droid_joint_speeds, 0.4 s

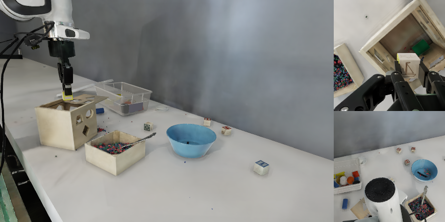R joints -7 -48 4 -158 1 111 6, 298 -16 191, 0 -4 -100, 16 99 -3, 29. Camera 66 -736 362, 67 67 -32, 71 -70 5

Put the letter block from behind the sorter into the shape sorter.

[0.01, -0.06, 0.01, -0.07, 0.00, 0.00, 0.01, 1.00]
